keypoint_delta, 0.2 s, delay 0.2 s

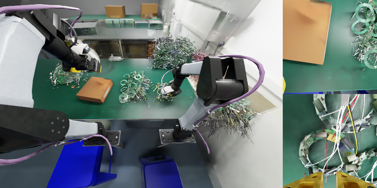R 247 513 383, 0 100 0, -35 1 94, 9. L -275 255 348, 2 90 44, 100 -1 -1, 93. Camera 552, 1 80 61, 100 -1 0

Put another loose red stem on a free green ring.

R541459491498500481497500517 L500500500
